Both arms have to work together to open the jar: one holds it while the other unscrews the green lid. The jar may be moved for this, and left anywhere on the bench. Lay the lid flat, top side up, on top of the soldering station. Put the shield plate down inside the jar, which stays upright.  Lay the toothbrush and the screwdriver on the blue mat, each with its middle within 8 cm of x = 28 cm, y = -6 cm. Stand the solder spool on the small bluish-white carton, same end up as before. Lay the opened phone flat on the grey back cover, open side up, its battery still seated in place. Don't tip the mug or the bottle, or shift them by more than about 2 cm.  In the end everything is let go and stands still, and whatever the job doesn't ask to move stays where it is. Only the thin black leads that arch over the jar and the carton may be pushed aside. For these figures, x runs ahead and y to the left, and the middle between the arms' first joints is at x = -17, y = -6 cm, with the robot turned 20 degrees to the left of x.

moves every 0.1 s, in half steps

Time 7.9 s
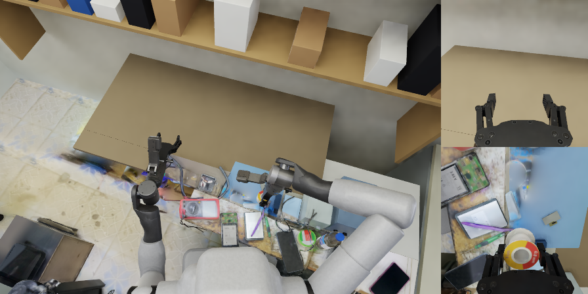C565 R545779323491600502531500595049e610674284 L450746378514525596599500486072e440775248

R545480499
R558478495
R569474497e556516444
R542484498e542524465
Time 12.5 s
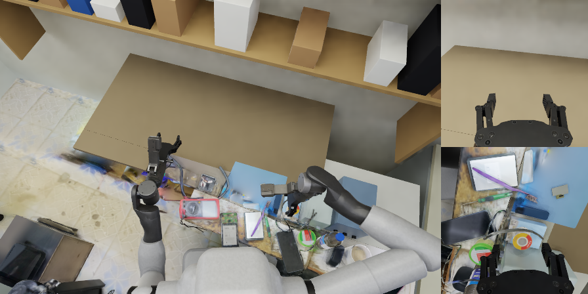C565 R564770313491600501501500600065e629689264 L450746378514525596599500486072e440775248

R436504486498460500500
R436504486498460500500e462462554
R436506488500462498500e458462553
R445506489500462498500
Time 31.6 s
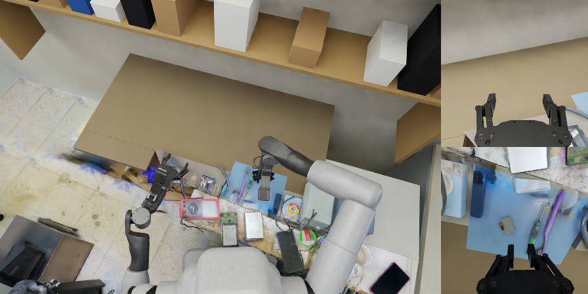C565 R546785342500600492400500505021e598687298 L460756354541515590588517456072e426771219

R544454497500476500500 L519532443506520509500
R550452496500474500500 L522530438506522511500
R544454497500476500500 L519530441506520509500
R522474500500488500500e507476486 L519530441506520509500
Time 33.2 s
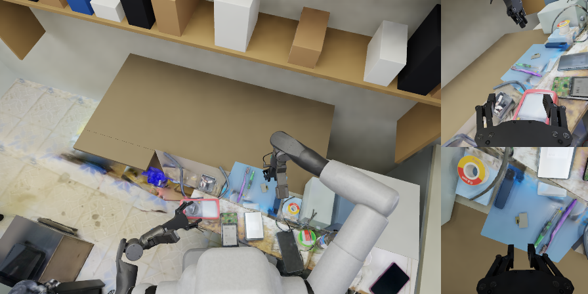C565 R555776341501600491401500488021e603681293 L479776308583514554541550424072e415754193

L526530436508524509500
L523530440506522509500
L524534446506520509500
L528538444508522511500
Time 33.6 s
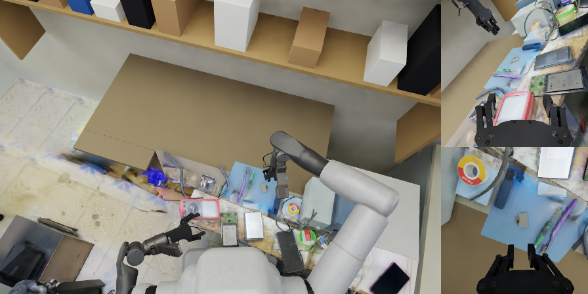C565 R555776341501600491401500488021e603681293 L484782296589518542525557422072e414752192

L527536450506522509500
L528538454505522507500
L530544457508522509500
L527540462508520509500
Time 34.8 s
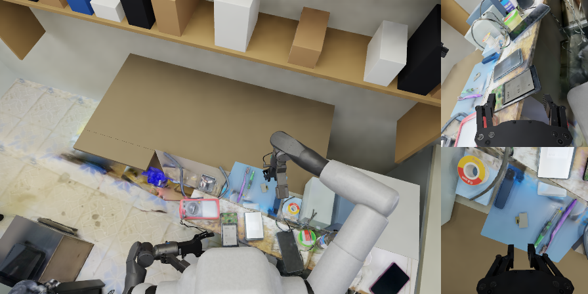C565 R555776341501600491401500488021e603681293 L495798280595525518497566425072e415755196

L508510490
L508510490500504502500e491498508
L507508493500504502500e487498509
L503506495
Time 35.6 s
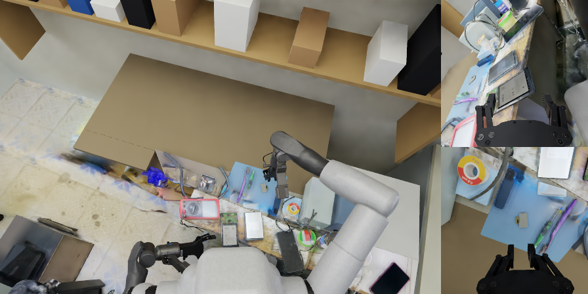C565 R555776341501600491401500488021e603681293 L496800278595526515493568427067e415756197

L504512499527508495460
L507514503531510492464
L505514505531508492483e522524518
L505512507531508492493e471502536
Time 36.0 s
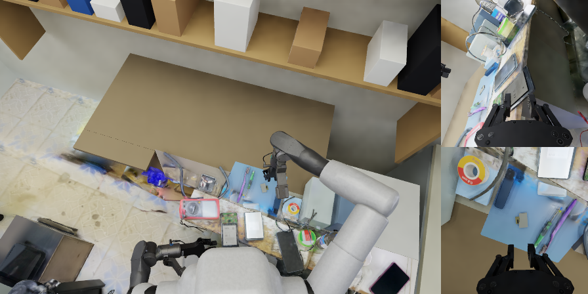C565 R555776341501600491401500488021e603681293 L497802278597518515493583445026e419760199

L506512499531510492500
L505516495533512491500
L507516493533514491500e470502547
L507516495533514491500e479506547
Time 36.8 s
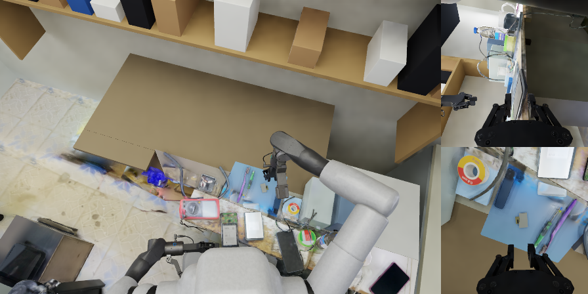C565 R555776341501600491401500488021e603681293 L500808278600502505499599490025e408760217

L505520497530512496500
L516512499518508497500
L523504502
L525498501
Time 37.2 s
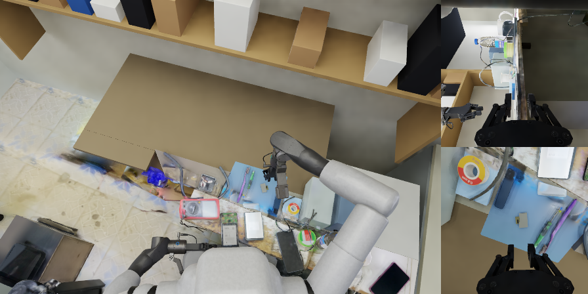C565 R555776341501600491401500488021e603681293 L503810277600500500500600500025e407762222

L520498500
L518498500
L516498499
L516498499
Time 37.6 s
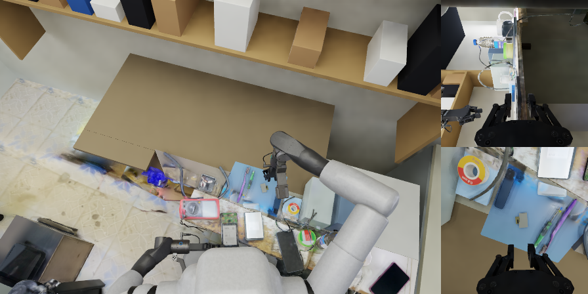C565 R555776341501600491401500488021e603681293 L506810278600500501500600500025e409763222

L516498501
L512498500
L506498499e493496505
Le493496505
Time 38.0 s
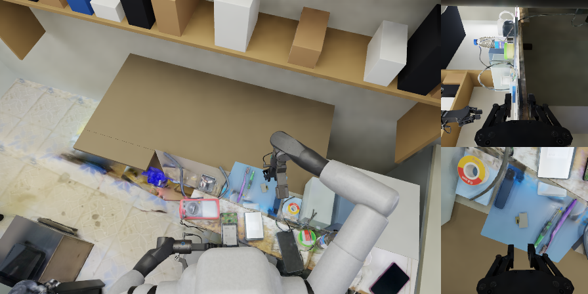C565 R555776341501600491401500488021e603681293 L508810278600499501501600500025e410763223

hold
hold
L500500500500500500475
L500500500500500500475
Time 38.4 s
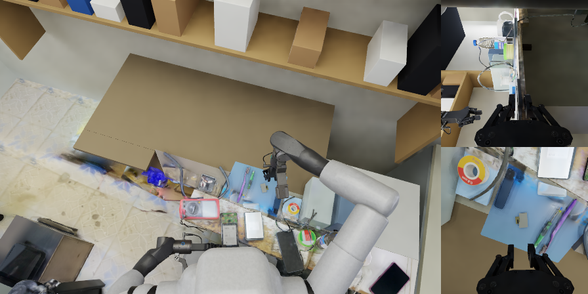C565 R555776341501600491401500488021e603681293 L508810277600500500500600500010e409763223

L500500500500500500487
L500500500500500500495
L500500500500500500495
L500500500500500500495
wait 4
L502480498
L505460493
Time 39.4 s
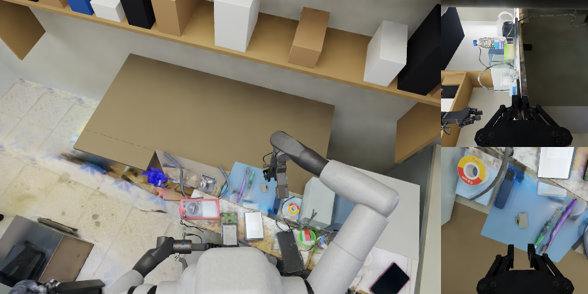C565 R555776341501600491401500488021e603681293 L508808277600500500500600500006e409763222

L530464486
L556480483
L571486486498502498495
L571486488498506498495e525520515
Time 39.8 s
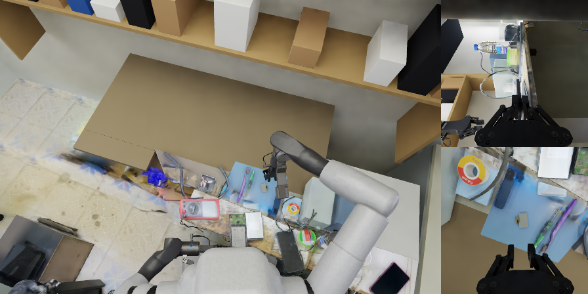C565 R555776341501600491401500488021e603681293 L517805275600501500499600500006e412764219

L546490493499506496495e512512520
L537494501502508498495
L538498505502508500495
L540496504502508498495
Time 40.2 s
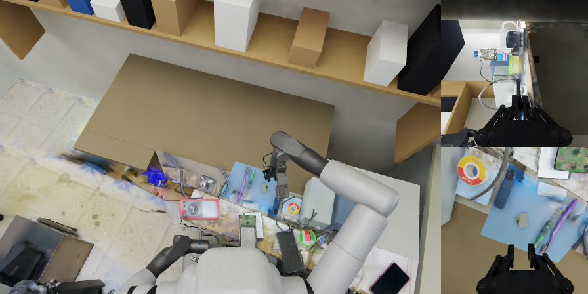C565 R555776341501600491401500488021e603681293 L527804274600500494500600500006e416768224

L531498504500506498495
L521506502e505506526
L513510504e499502525
L509516502
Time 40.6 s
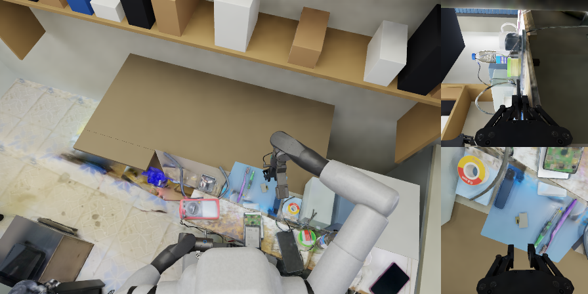C565 R555776341501600491401500488021e603681293 L531806275600500492500600499006e418769228

L507510503
L506508501
L502510502
L502512502
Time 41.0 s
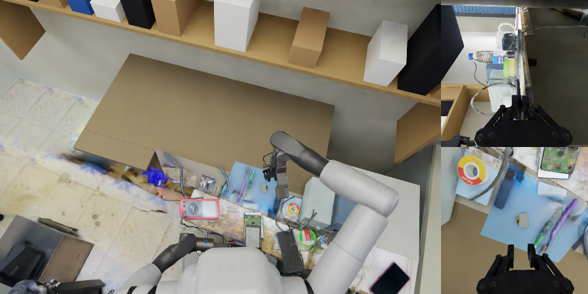C565 R555776341501600491401500488021e603681293 L531808275600500492500600499006e419770229

L503506504
hold
hold
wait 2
L500502498500502500515
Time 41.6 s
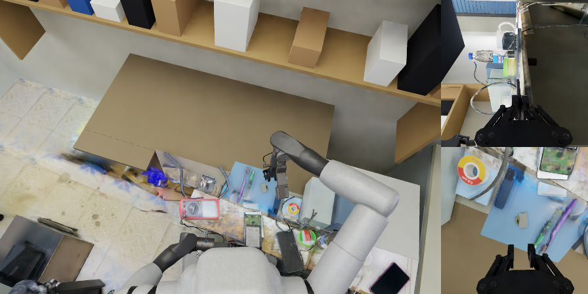C565 R555776341501600491401500488021e603681293 L532809276600500492500600500007e419770230

L500504498500502500515
L500502500500500500512
hold
hold
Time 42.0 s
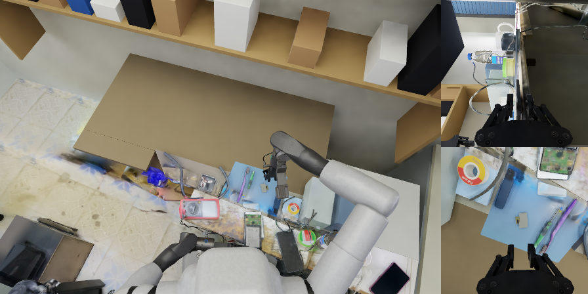C565 R555776341501600491401500488021e603681293 L532809275600500492500600500020e419770230

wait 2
L482498500
L463498499
L453502501
L453502501
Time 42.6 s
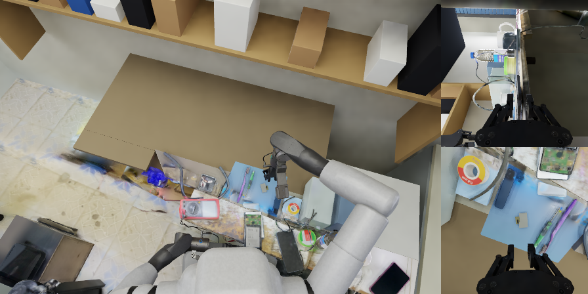C565 R555776341501600491401500488021e603681293 L525809275600499492501600500020e415767230

L468462502503504514500
L483420505503506528500
L498396511504512530500e455468511
L502406512504518530500e461472552
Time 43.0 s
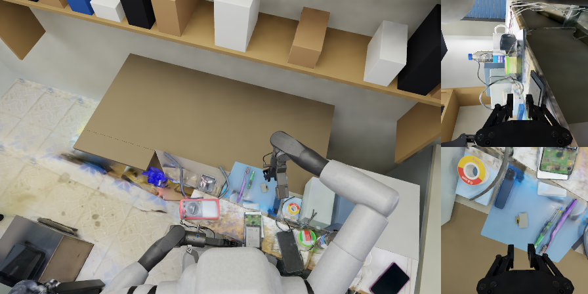C565 R555776341501600491401500488021e603681293 L522795277597518486482598499020e408763231

L507438517501528524500
L510462520497534517500
L512484528493534516500e511478640
L511492533493534516500e515460650
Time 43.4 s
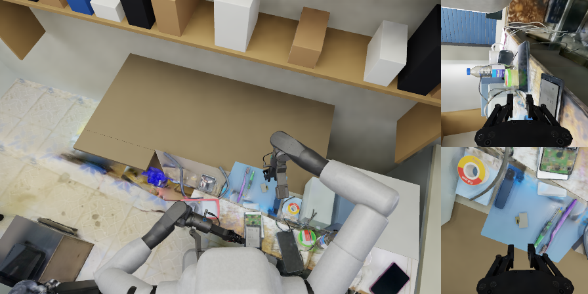C565 R555776341501600491401500488021e603681293 L525787280589528464470595499020e409759253

L508500531493536516500
L511500533491536514500
L516506529485528517500
L516512529480522522500
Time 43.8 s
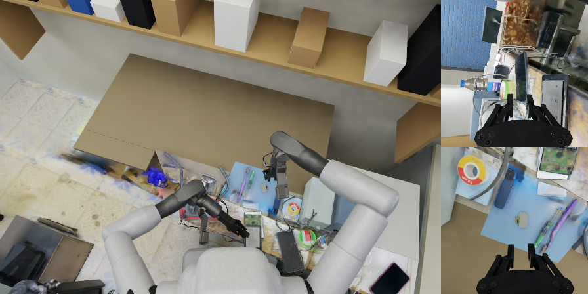C565 R555776341501600491401500488021e603681293 L529786285577528442462592494020e415743282

L524514516475506519500
L522520510476490521500
L526520497475482517500e517466523
L527516493476478515500e509474516
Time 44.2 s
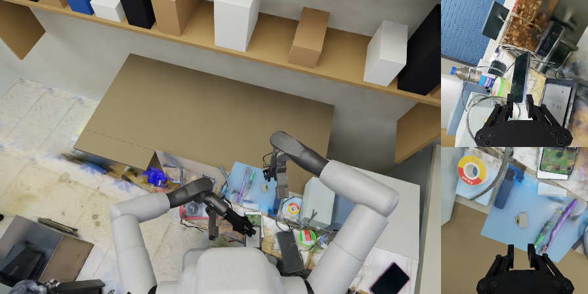C565 R555776341501600491401500488021e603681293 L534788287578526442454586476020e423732294

L527514491476478513500
L524512489474478513500
L528512488474478513500
L528510488474478513500
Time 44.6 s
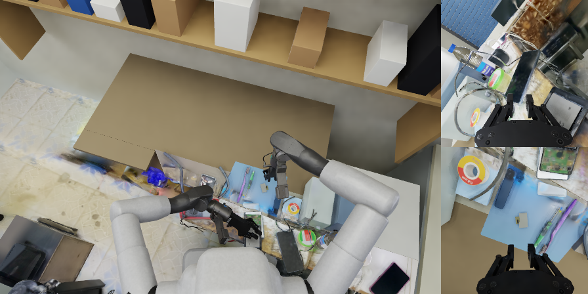C565 R555776341501600491401500488021e603681293 L542790285586523454453573450020e424730294

L528510488474478511500
L528512486474478511500
L530512486474476511500
L530510486474476511500
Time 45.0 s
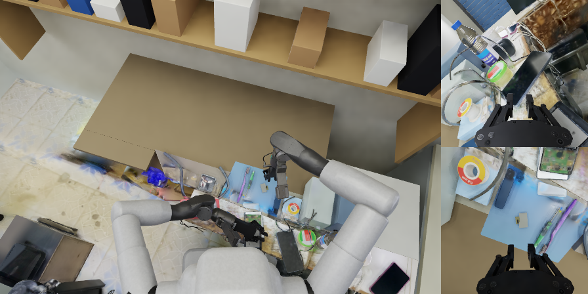C565 R555776341501600491401500488021e603681293 L548792284591523465459558430020e424732294

L530508486474476511500
L530510488474476511500
L530508488472478512500
L530508488474478511500e501528485
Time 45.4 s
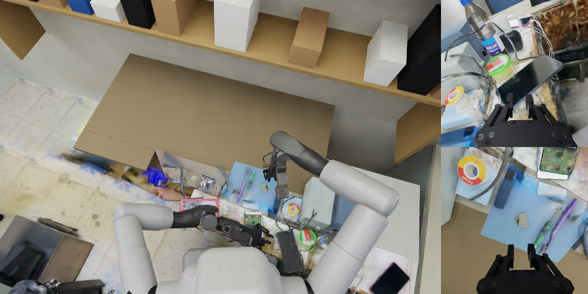C565 R555776341501600491401500488021e603681293 L554794282594526477468539414020e424735292

L533506489475476509500e501532484
L535506489473474507500
L537510491473472507500
L539508490475472507500
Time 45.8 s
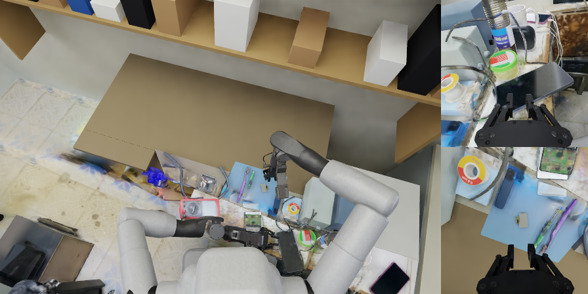C565 R555776341501600491401500488021e603681293 L561797281595529491485520403020e426742290

L541512492478472504500
L546514495480470504500
L544520495484470501500
L540516496489474498500e530552468
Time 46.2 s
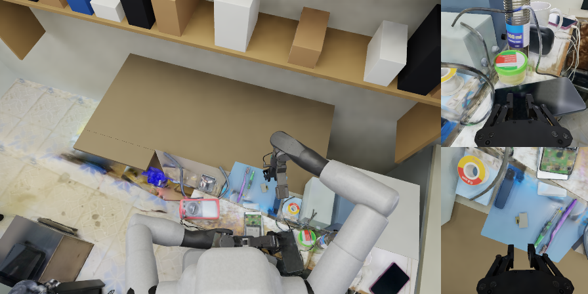C565 R555776341501600491401500488021e603681293 L569799281595531506503509400020e432749286

L533518500490478500500
L518508500494488499500
L515506501496490499500
L515510505496486501500
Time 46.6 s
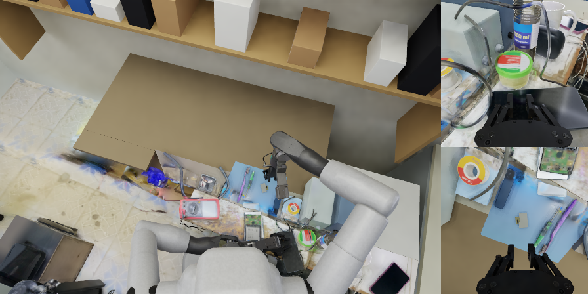C565 R555776341501600491401500488021e603681293 L574802281594531516516504401020e436756282

L516510501496488501500
L513508502498490498500
L511508504498490498500
L513508504496490499500
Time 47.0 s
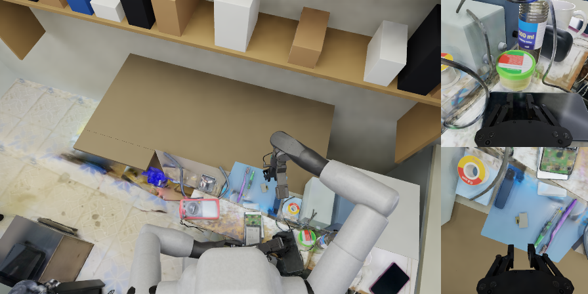C565 R555776341501600491401500488021e603681293 L577803281593531521522502402020e439759279

L515506503496490499500
L509504502498494500500
hold
L499500504
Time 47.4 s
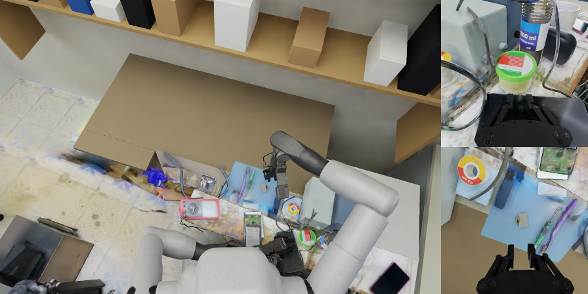C565 R555776341501600491401500488021e603681293 L578804281592531524526500403020e441761278

L499500504
L499500504
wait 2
L523502512500500500540
L540506519500500500540
L542504516500500500540
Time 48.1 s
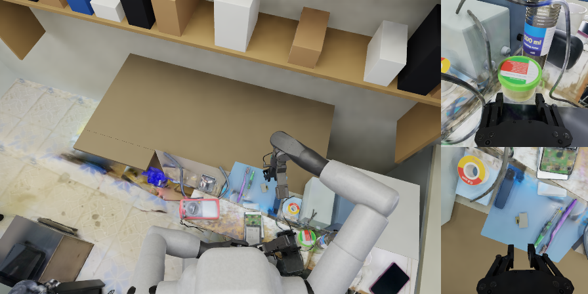C565 R555776341501600491401500488021e603681293 L583805284592531525526500404056e446761278

L533506510500500500523
L528508507500500500511
L525508503e519514482
L521504502e515516481
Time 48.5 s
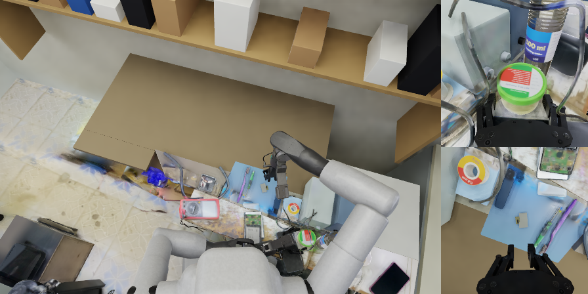C565 R555776341501600491401500488021e603681293 L589806286592532525526500404072e451762277

L517506503
L515504503
L515504501
L515504501
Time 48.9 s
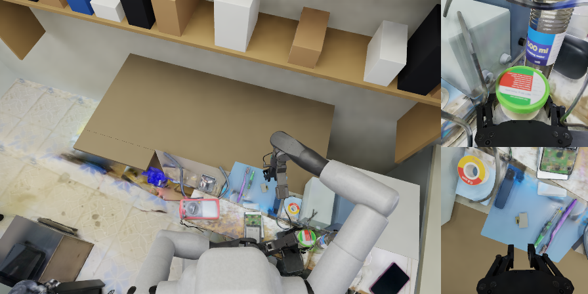C565 R555776341501600491401500488021e603681293 L591807286591532525527500404072e453763275

L513504502
L506500499e503510485
L502500498e497510486
hold
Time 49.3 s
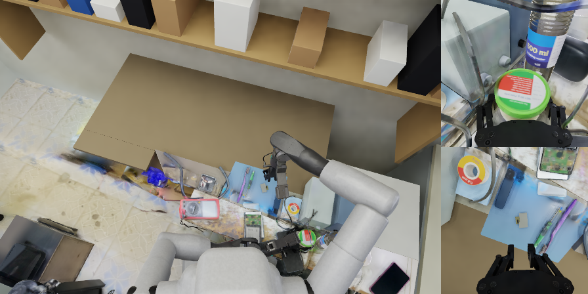C565 R555776341501600491401500488021e603681293 L593807287592531525526500404072e454765274

hold
L500502498500500500460
L500502498500500500460
L500502500500500500460
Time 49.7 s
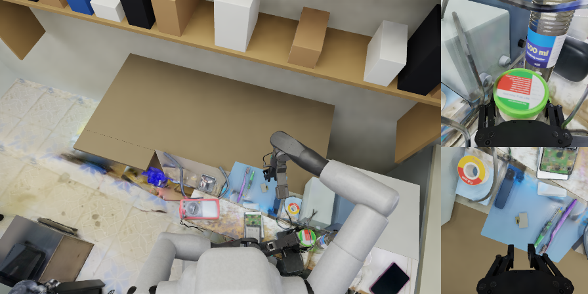C565 R555776341501600491401500488021e603681293 L593807286592531525526500404064e454765273

L500502500500500500460
L500500500500500500460
hold
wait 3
R500500500500500500540 L500482500
